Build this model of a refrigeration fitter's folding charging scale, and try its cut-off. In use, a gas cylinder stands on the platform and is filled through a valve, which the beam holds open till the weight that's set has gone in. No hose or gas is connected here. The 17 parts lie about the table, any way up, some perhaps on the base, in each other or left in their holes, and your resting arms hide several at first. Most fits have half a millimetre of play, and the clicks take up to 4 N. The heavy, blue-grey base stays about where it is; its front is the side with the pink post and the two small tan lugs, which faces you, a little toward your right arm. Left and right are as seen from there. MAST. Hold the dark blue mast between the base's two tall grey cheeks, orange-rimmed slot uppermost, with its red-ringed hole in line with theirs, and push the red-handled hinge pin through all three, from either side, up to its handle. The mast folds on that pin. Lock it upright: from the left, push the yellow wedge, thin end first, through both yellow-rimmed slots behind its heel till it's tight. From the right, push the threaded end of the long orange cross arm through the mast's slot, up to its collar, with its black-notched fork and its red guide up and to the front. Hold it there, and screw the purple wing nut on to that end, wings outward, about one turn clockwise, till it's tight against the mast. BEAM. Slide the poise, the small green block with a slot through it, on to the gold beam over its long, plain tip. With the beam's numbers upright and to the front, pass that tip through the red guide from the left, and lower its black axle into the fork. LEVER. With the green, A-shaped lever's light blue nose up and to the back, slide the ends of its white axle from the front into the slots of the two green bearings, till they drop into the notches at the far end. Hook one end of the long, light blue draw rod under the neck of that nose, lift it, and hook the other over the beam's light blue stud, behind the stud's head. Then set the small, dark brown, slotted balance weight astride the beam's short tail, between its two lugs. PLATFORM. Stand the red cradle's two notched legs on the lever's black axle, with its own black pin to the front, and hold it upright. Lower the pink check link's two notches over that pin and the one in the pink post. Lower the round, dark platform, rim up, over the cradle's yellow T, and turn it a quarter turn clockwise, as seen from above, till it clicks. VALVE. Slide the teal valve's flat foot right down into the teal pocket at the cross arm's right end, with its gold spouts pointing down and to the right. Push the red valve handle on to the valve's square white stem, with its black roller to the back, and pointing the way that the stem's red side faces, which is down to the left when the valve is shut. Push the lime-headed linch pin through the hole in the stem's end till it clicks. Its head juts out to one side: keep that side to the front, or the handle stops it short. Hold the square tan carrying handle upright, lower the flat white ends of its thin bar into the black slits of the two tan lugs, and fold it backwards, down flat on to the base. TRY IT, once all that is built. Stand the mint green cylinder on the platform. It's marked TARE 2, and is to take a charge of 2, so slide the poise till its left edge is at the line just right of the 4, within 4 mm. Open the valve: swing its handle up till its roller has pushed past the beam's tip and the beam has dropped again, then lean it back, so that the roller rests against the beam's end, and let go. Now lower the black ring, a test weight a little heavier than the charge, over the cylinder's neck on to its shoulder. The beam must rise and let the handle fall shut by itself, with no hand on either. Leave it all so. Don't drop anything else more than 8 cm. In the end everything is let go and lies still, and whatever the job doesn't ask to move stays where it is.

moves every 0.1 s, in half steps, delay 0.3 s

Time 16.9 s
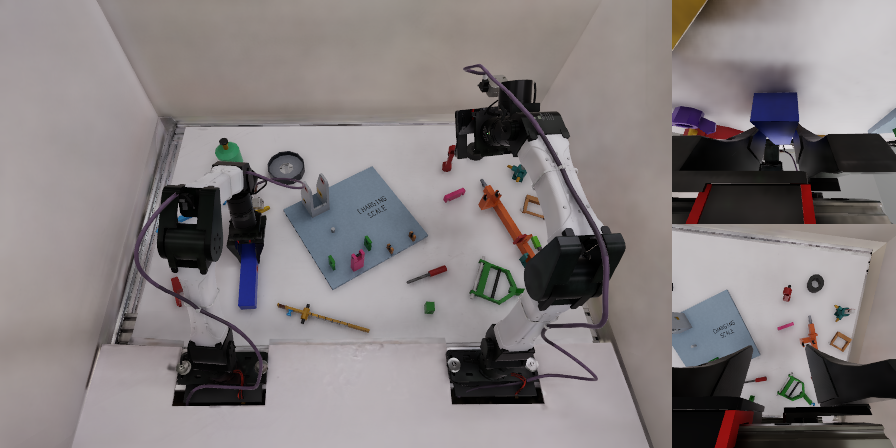C560 R583679401492575566599502511070 L446736358501596474600500506040

R489528433467546520500
R485528429467546523500
R481528427467546523500
R478532427467544526500
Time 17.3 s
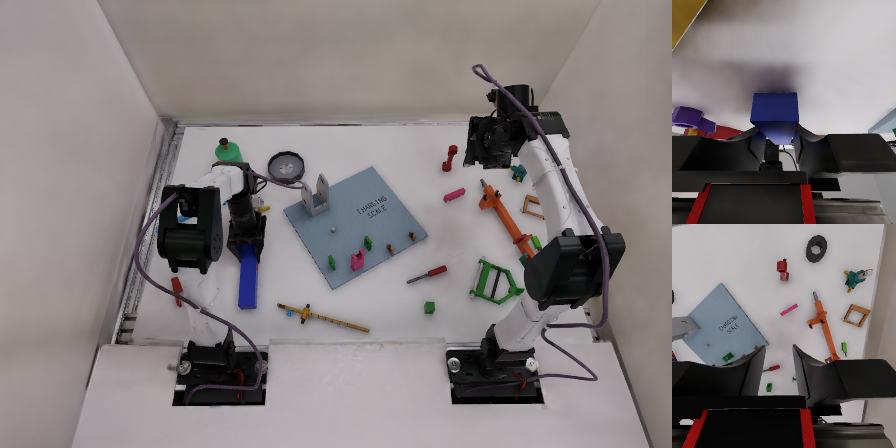C560 R583683394496583556599511490042 L446736358501596474600500506040

R475534430467542526500
R475538433467542526500
R478540436467540523500
R479540437467540523500
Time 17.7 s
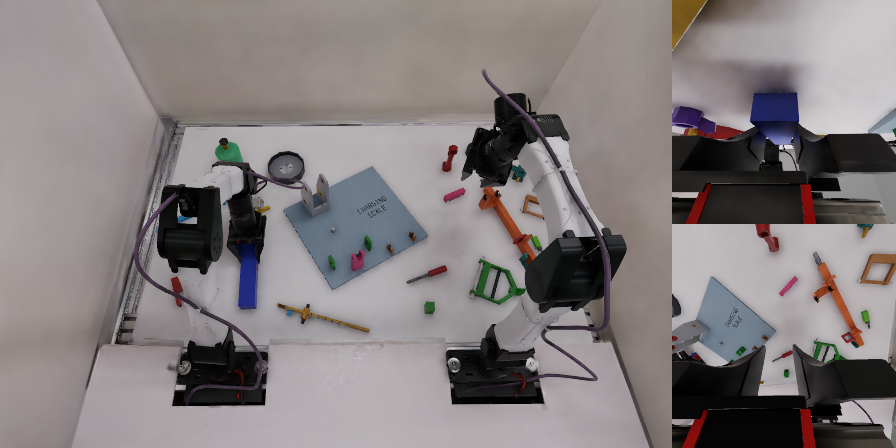C560 R582688383498591542591519464042 L446736358501596474600500506040

R481538439468540522500
R481538439468542522500
R485538440468542522500
R485538443470542523500
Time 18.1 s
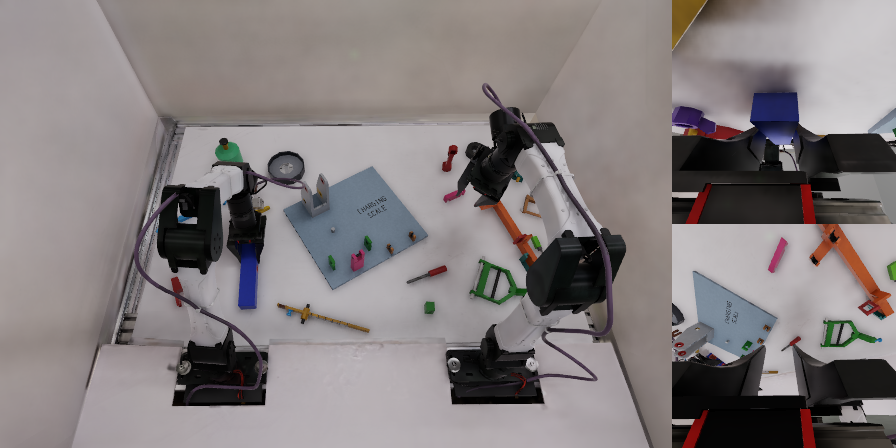C560 R579694375495596528581520445042 L446736358501596474600500506040

R486540447470542523500
R483542447470542523500
R482544449471542522500
R482548449471540522500
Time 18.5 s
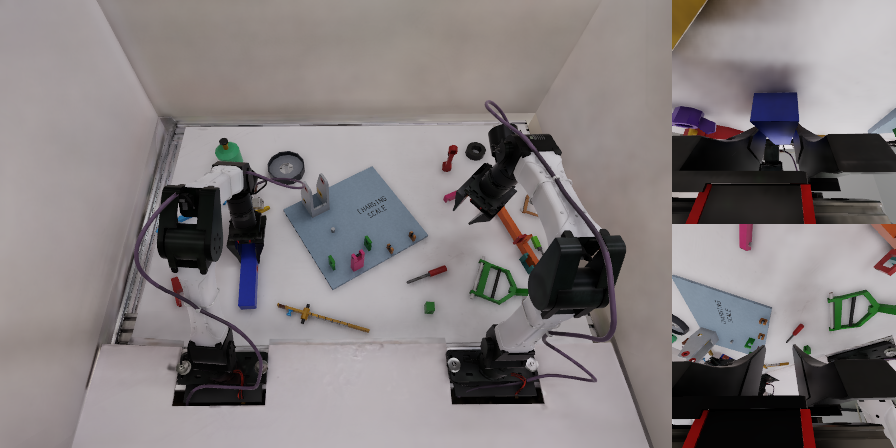C560 R578700369491598518568519429042 L446736358501596474600500506040

R483548453473540520500
R487552460475538520500
R488550464478536518500
R489540474484528515500
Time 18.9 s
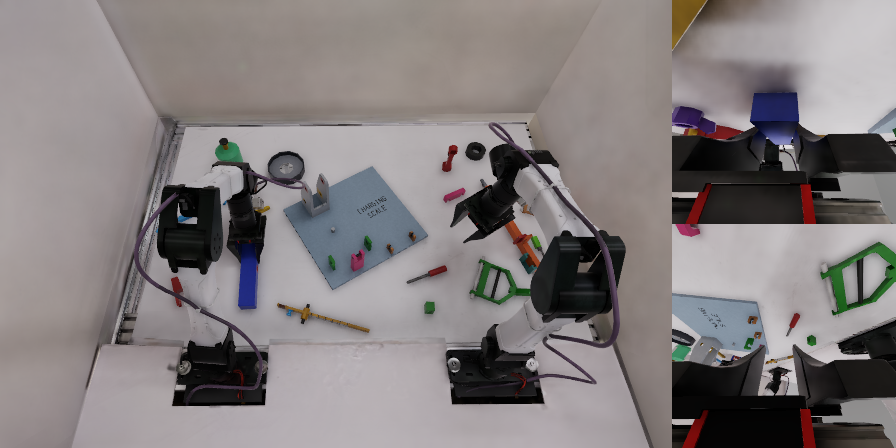C560 R576708360485599505551512415042 L446736358501596474600500506040

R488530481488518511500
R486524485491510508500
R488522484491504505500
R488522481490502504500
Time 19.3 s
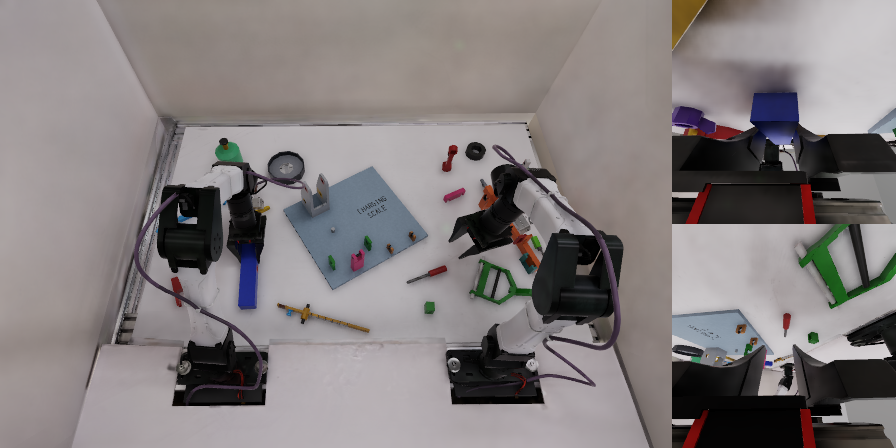C560 R576716355478598497535505406042 L446736358501596474600500506040

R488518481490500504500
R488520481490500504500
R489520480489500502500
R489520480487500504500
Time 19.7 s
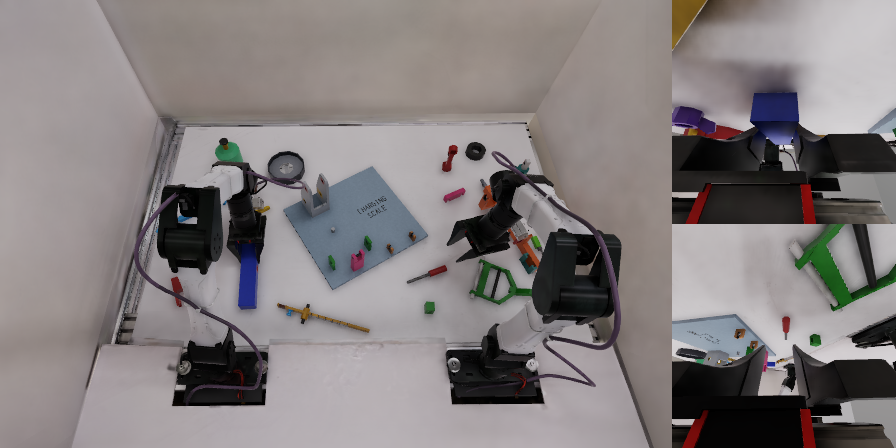C560 R575719354477597497533505406042 L446736358501596474600500506040

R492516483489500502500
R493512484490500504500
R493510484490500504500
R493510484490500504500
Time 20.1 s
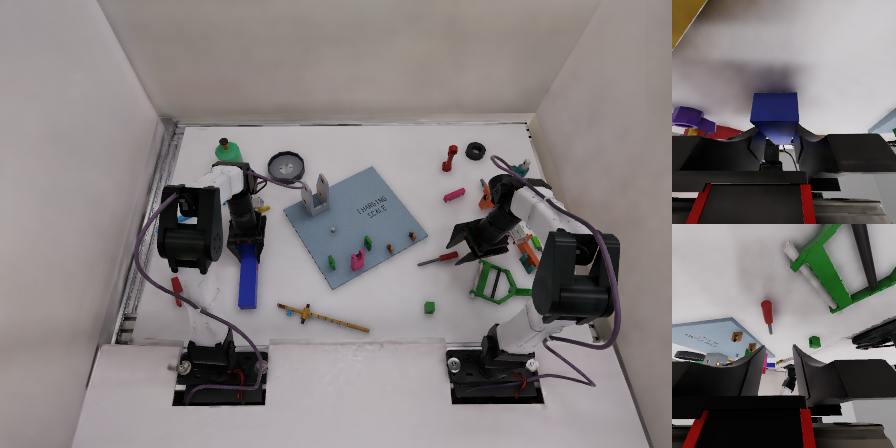C560 R575721353477597497532504405042 L446736358501596474600500506040

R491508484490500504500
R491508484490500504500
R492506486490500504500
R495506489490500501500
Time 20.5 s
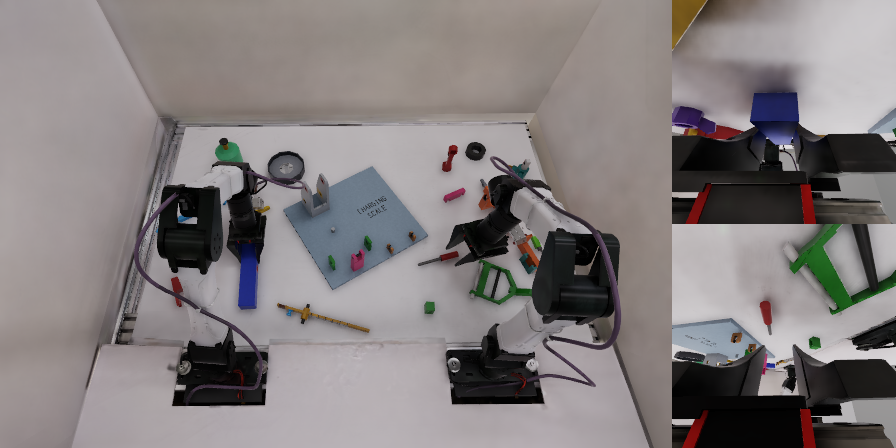C560 R575722353477597497532504405042 L446736358501596474600500506040

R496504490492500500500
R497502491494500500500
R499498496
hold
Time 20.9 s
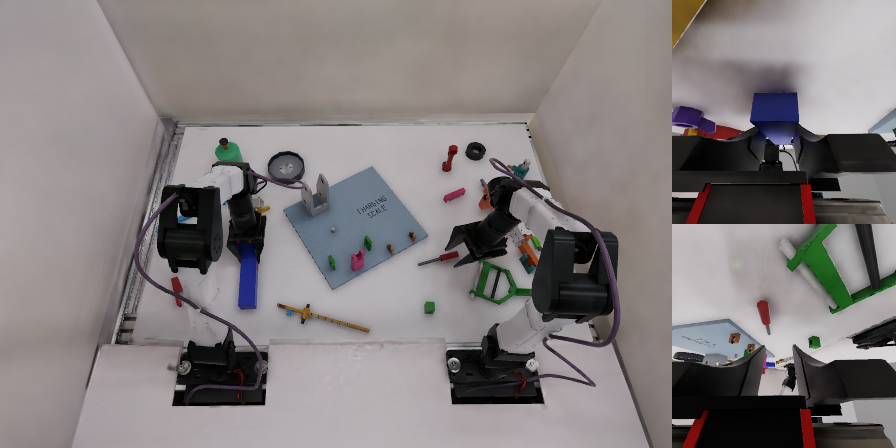C560 R574722352476597494531502405042 L446736358501596474600500506040

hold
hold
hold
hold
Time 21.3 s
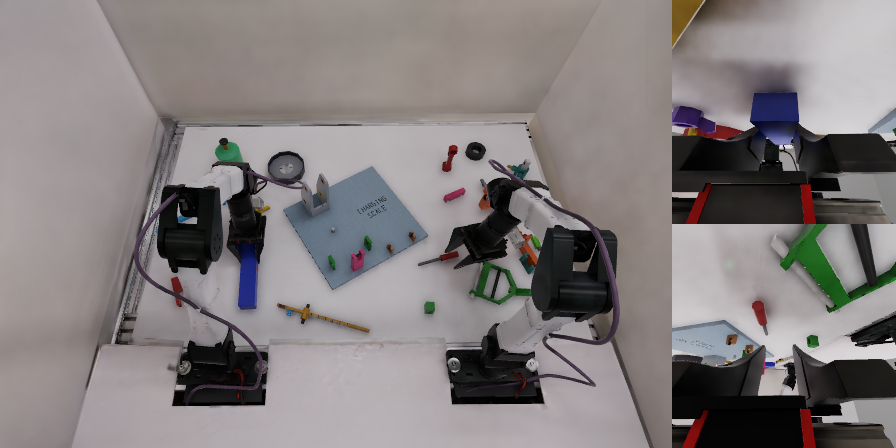C560 R574723351476597492531500405042 L446736358501596474600500506040

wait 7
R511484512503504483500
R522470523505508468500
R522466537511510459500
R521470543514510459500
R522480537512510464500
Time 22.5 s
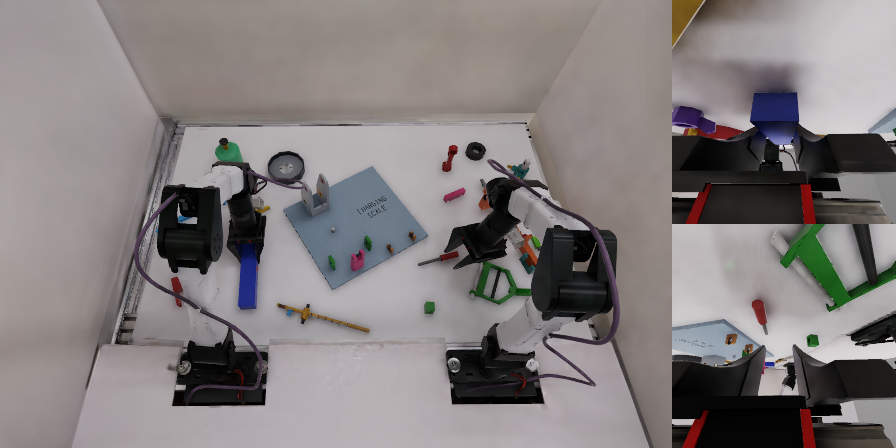C560 R574722352478597492531500405042 L446736358501596474600500506040

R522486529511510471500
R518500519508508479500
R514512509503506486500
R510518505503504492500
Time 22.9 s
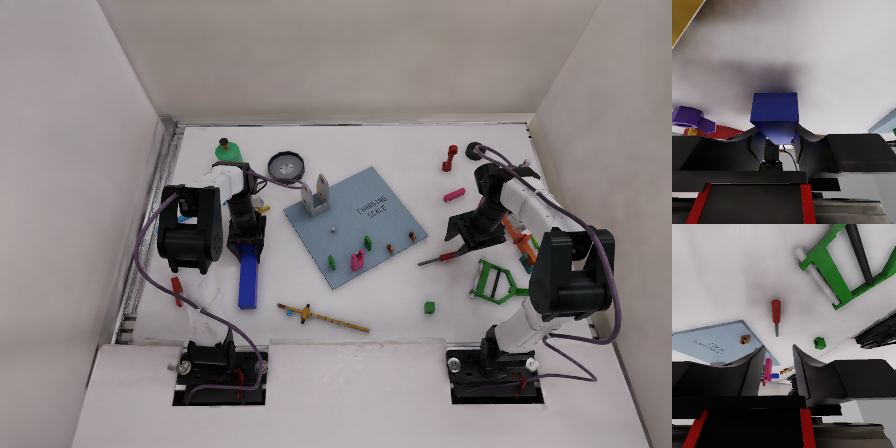C560 R574717358495600499530501405042 L446736358501596474600500506040

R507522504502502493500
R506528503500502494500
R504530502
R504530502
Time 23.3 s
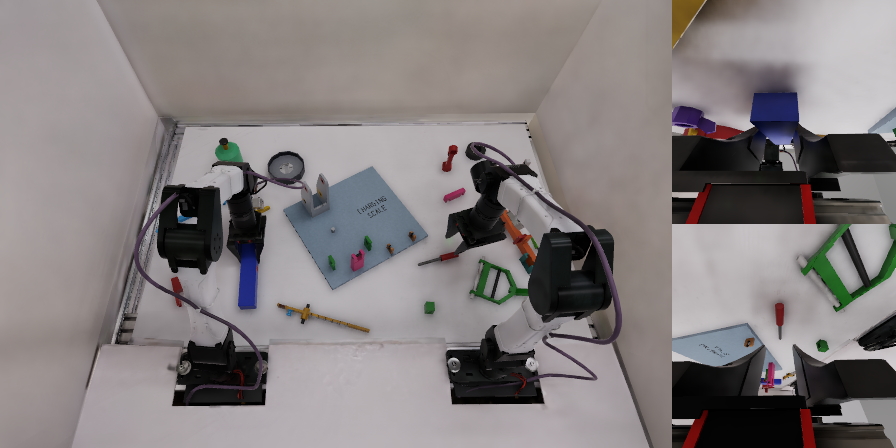C560 R575718359498600500528501404042 L446736358501596474600500506040

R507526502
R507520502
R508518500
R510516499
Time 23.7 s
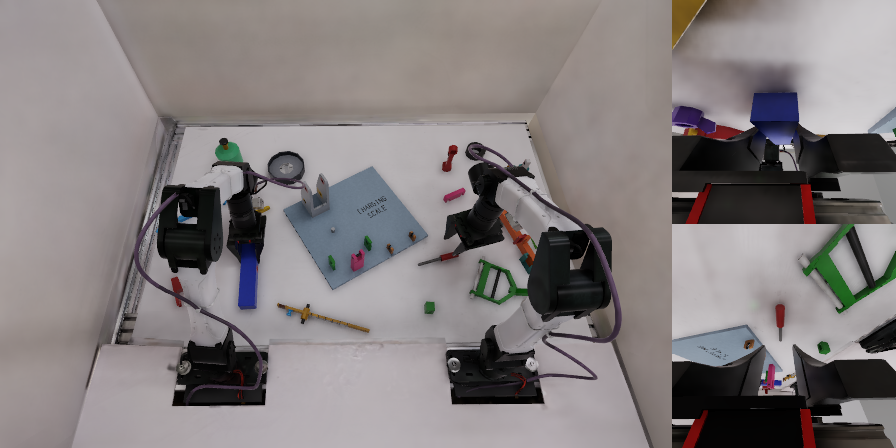C560 R574719359498600500528501404042 L446736358501596474600500506040

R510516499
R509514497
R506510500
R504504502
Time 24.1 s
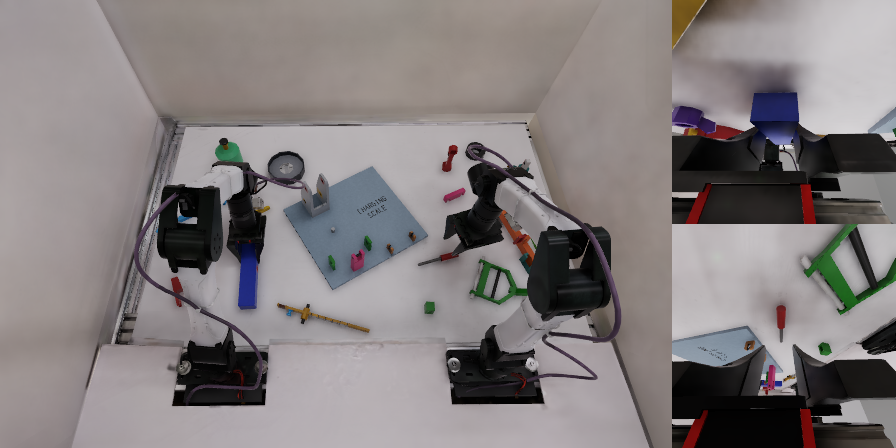C560 R574720359499600501528501404042 L446736358501596474600500506040

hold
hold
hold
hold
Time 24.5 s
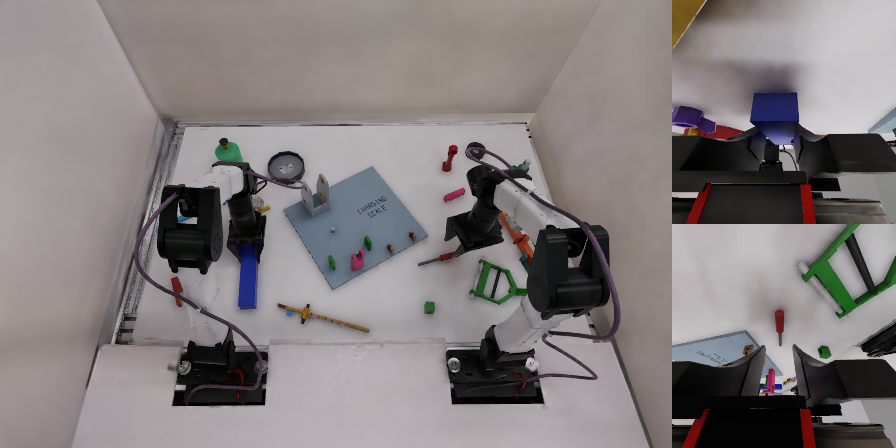C560 R575722359500600500528500404042 L446736358501596474600500506040

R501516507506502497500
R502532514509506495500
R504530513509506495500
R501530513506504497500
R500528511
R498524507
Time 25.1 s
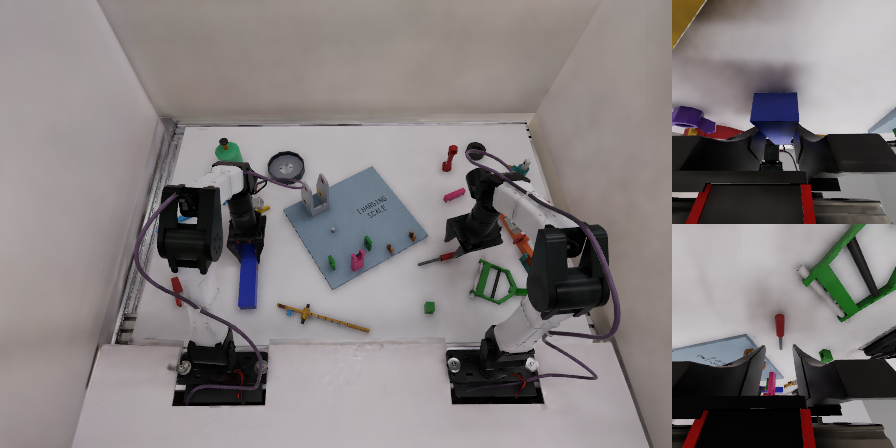C560 R576725359502600501526501404042 L446736358501596474600500506040

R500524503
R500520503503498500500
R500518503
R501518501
